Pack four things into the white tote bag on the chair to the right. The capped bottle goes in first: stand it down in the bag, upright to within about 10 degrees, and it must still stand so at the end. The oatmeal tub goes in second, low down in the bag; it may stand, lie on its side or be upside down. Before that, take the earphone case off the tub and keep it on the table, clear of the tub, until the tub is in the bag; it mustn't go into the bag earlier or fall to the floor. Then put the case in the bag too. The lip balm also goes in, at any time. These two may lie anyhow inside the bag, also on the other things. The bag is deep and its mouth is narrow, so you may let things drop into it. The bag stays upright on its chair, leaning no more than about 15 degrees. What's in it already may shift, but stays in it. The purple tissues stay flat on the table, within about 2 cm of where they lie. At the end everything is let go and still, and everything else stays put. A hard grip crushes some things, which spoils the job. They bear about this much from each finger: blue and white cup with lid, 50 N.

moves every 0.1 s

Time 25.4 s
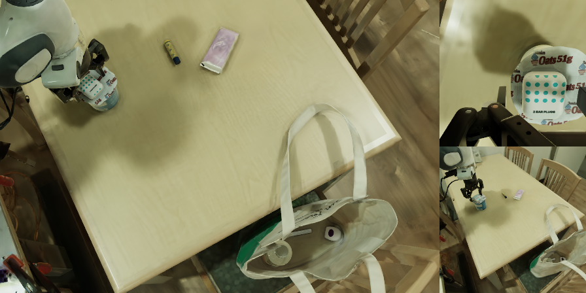C574 R427736354500600499561501579075e378584294

R501502501
R501502501
R501502501
R501502501
R501502501
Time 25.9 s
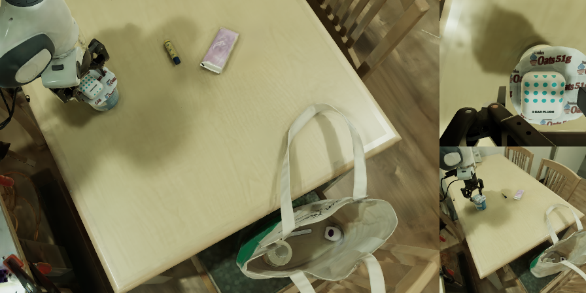C574 R427736354500600500562500579076e378584295

R501502500
R500502500
R500502500
R500502500
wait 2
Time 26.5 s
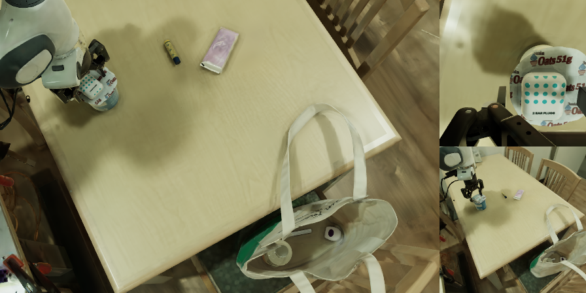C574 R427737354500600500562500579076e378584295

hold
hold
hold
R501499501500500500460
R501499500500500500460
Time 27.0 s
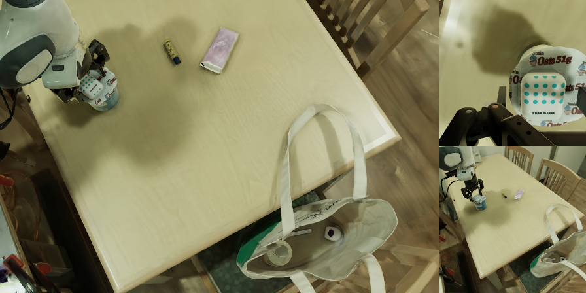C574 R427737354500600500562500579068e378584295

R500499500500500500460
R500499500500500500460
R500491499500500500460
R500482499500500500460
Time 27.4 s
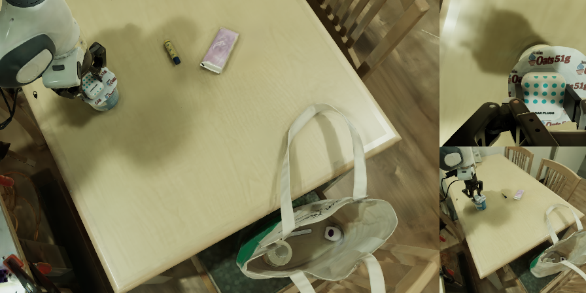C574 R428737354500600500562500579044e378584295

R509471495500500500460
R516461491500500501460
R534464480
R549471472
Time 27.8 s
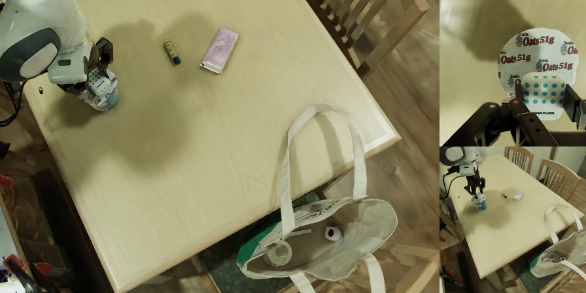C574 R435730353501600500563499578044e378583292

R561487465
R566502463
R553523472
R539541482500499503490
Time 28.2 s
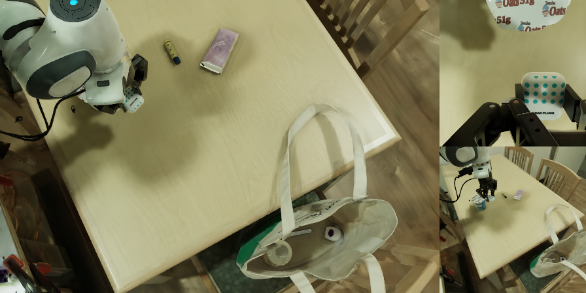C574 R454730342503600499563499578044e384585291

R520557495501499503490
R509565504502499503490
R502561507502499503490
R501553507502499502490
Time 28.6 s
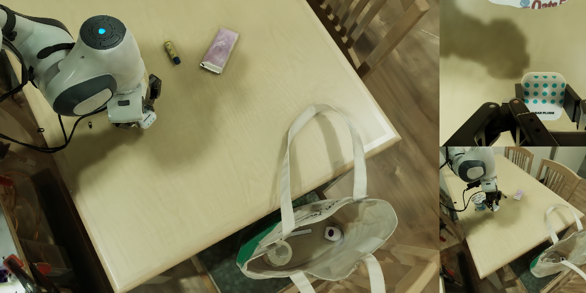C574 R457747340501600497562501578044e394594299

R501539508503499502490
R501529507503500502490
R501516507503500502490
R501506506503500501490
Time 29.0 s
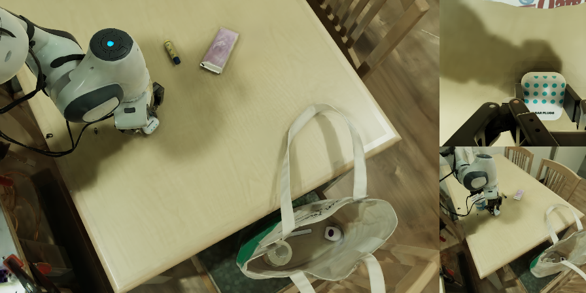C574 R457757340501600497562502579044e399600304

R501500505504500501490
R500498505504500501490
R499498504503500502490
R498499503503500502490
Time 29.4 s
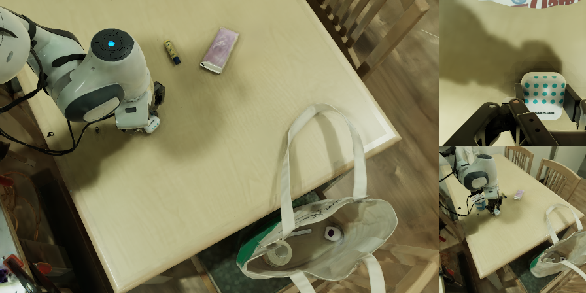C574 R458757341501600498562501579044e399600304

R499499502503500502490
hold
hold
hold
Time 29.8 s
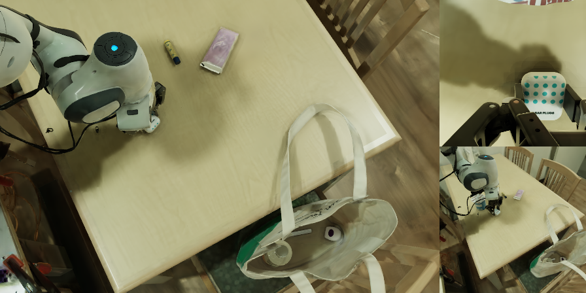C574 R458757341499600500562500579044e400600303

hold
R498499501
R499499501
hold
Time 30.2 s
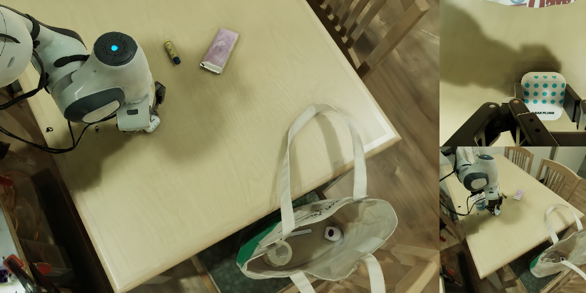C574 R458757342499600500562500579044e400600303

hold
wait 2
R500498500499500499540
R499498500499500499540
R499490500499500499540
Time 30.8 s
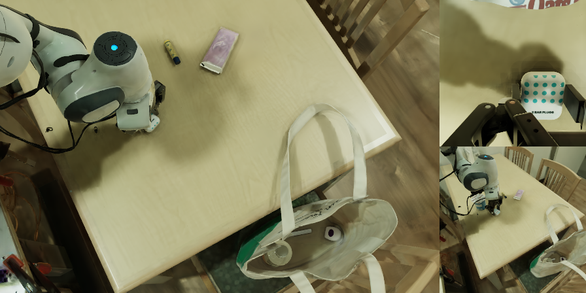C574 R457757342499600500562500579056e400600303

R500482499499500499537
R500463498500500500525
R498446497500501501513
R494431495503500507500
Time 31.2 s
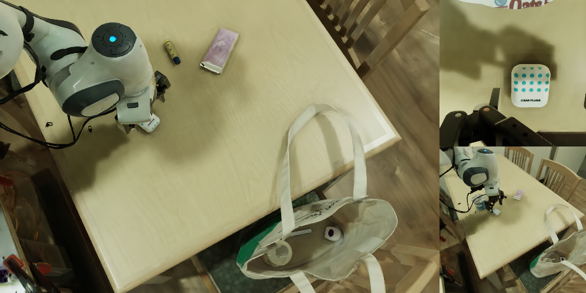C574 R459750344500600501562499579087e397596300

R490422494507499513500
R487434493514496523500
R488450493520495530500
R492474495524494536500
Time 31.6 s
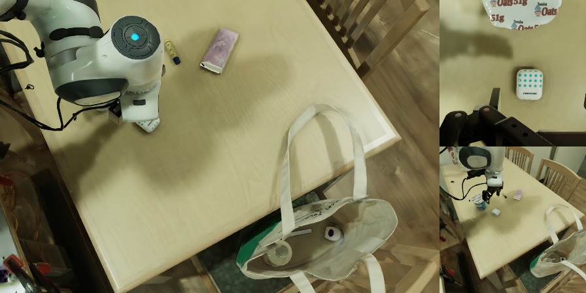C574 R455730343478596515559501581087e393589290

R496493498526494539500
R498507504527493541500
R500517509528493542500
R493528516525494537500
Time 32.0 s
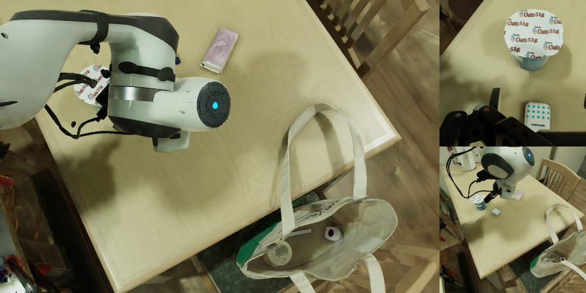C574 R452726342442573536553501585087e406597284

R487536521522495532500
R478539524514497523500
R472537526509498515500
R474527522504498508500
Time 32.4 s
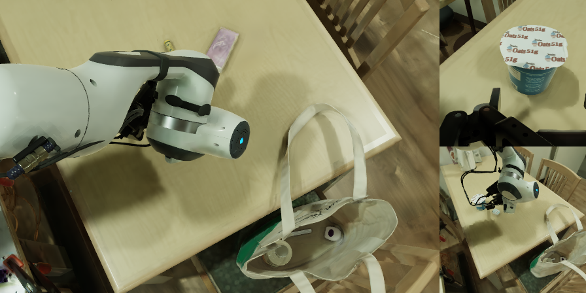C574 R445738348427552543551499586087e421613284

R478517516502499504500
R489509509
R495506503
R497505499
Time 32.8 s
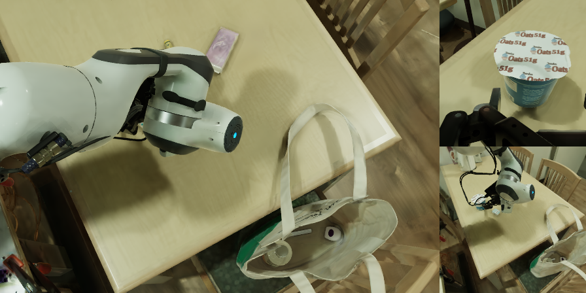C574 R442740352425550543549499587087e422615286

R497505498
R497505498
R497505498
R497504498
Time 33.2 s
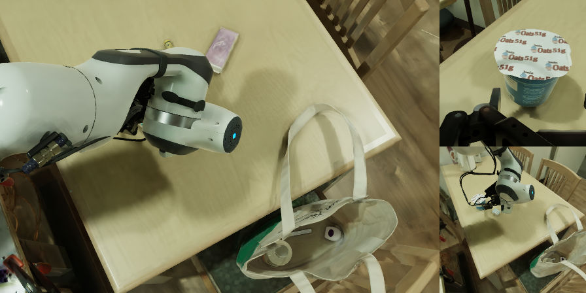C574 R442740351425550543550499587087e422615286

R497503498
R499502499
hold
hold
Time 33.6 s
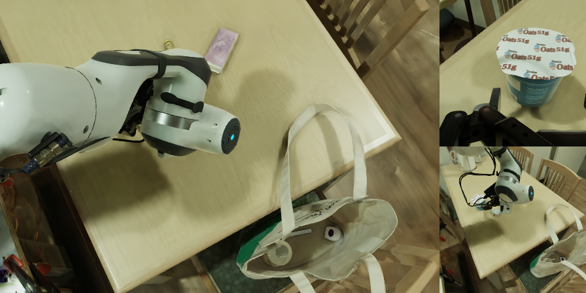C574 R441741351425550543550500587087e422616286

hold
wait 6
R494504504
R488508508
R480514512
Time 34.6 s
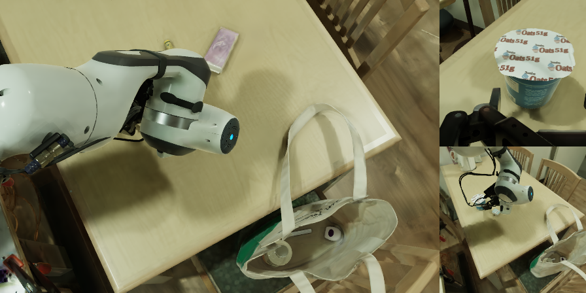C574 R440742352425550544550499586087e422616286

R473518514
R472518513
R474517511
R478514508
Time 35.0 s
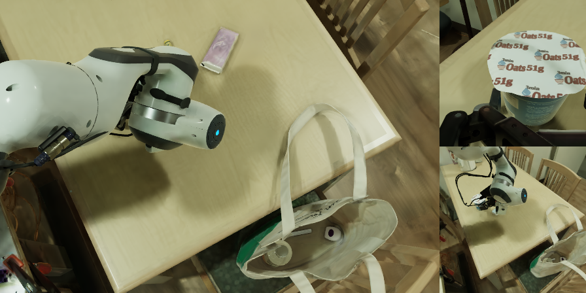C574 R433747357425549544551501586087e422617288

R481512507
R483511506
R483511505
R487508503
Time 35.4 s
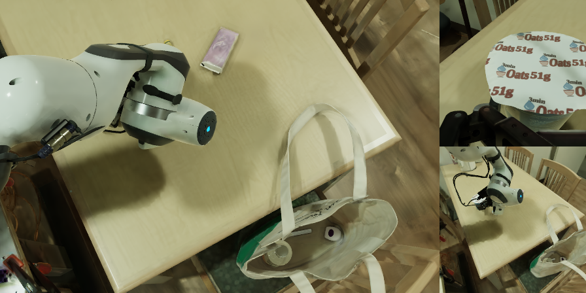C574 R429749359425549544551501586087e422618289

R491506501
R494504499
R496503498
R496502498
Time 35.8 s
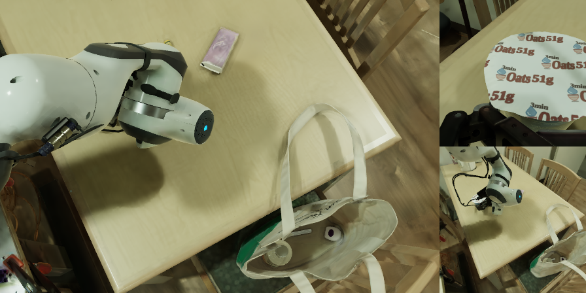C574 R428750360425549544551501586087e422618290

R496502498
R497502498
R497501498
R499500498
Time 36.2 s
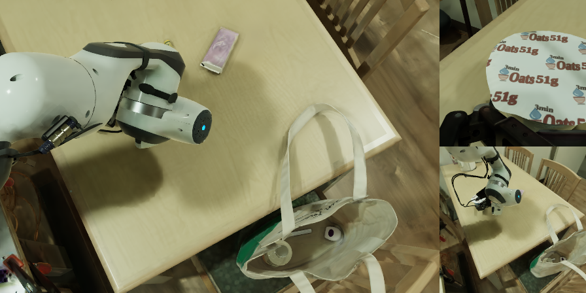C574 R427751360425549544550500586087e422618290

R500499498
R501498498
R501497498
R501497499
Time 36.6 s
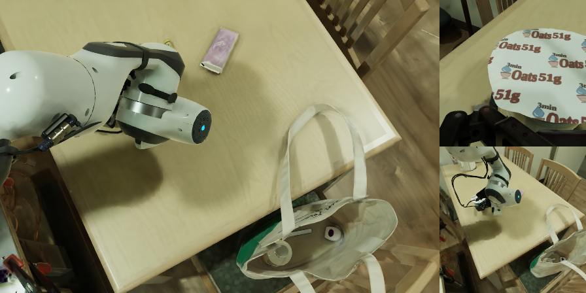C574 R427751359425550544550500587087e422618291

R501497499
R500497500
R500497500
R499498499
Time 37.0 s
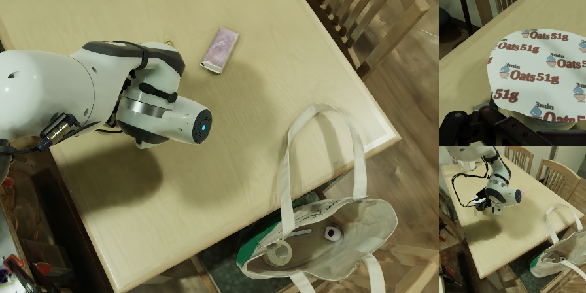C574 R427751359425550544550499586087e421618291

R498499499
R498499499
hold
hold
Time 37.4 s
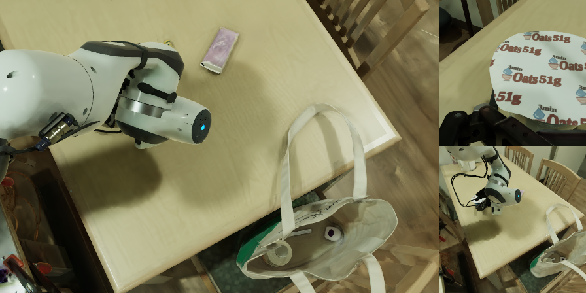C574 R427751359425550543550500587087e421617291

hold
hold
R501500500500500501460
R501500500500500501460
R501499500500500501460
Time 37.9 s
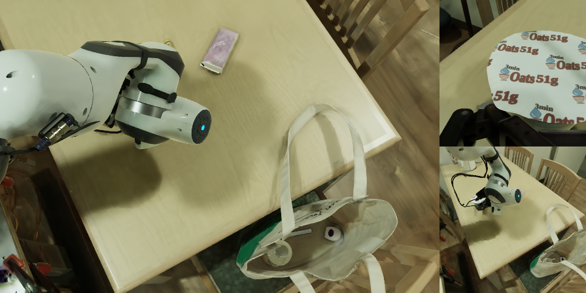C574 R427750359425550544550500586080e421617291

R500500500500500501460
R500491501500500501460
R500482501500500501460
R501461500
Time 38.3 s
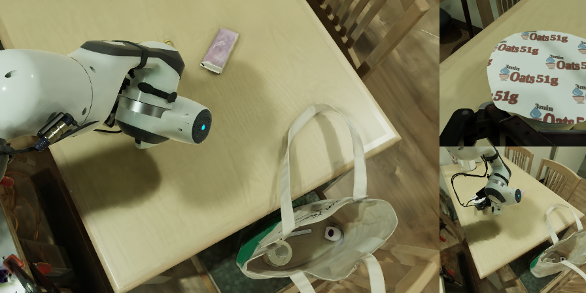C574 R427749359425550544550499587079e420616290

R502443499499500500490
R511426492499499496490
R519415485498498493490
R534423473498495488490
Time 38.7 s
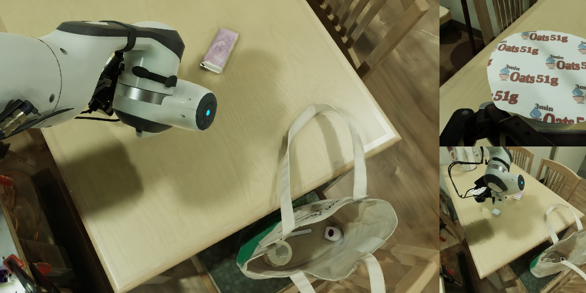C574 R432730359426552543549496587079e414605288

R545436463497493484490
R556461454496491481490
R562480450496489480490
R568494451496488479490
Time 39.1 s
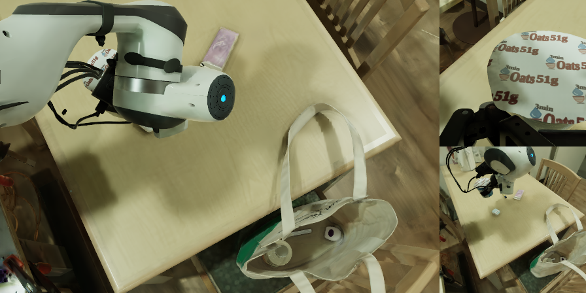C574 R447715348436567538542489590079e405595283

R573501453497487478490
R578504455497487477490
R580505456497486476490
R581505456497486476490
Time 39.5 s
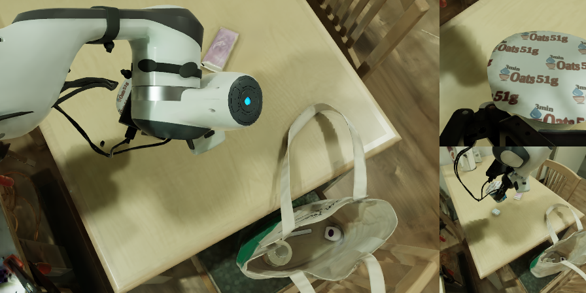C574 R467714335449580531529482594079e405595281

R582505457497486476490
R583506457497487476490
R584508457497487476490
R585509456497487476490
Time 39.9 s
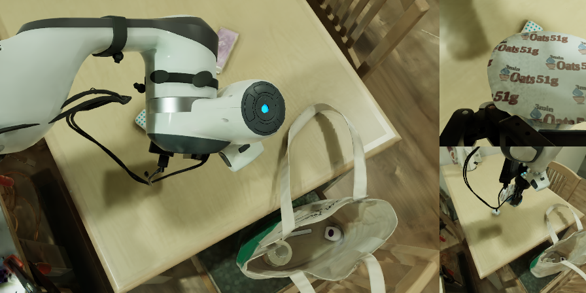C574 R488713323467591526514478597079e407595279

R586510456497487477490
R586509456496486477490
R586509456496486477490
R587508456496487476490
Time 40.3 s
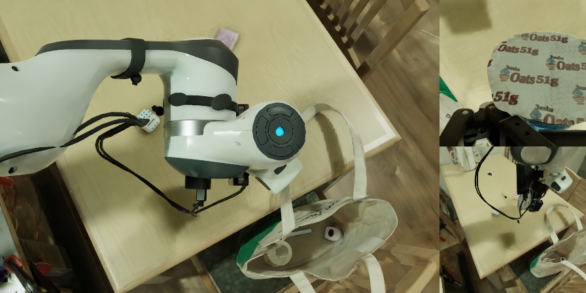C574 R510712310487597522498477597079e410598277

R587508457496487476490
R587508456496487476490
R586507456495487476490
R587507456495487476490
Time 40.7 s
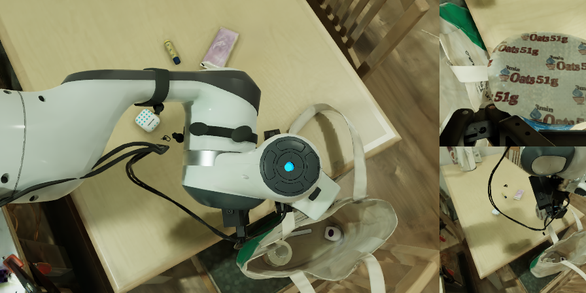C574 R531712298509597521482481597079e415603274

R587507457495487476490
R588507458496487477490
R589507460497487476490
R588512462498488477490
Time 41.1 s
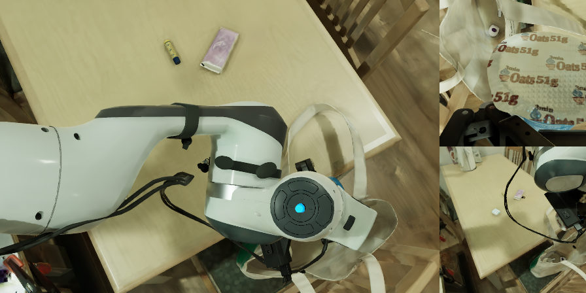C574 R553711285529594519468490594079e422611269

R586517463499489477490
R575532471500491481490
R565545477500492483490
R549555487501495488490
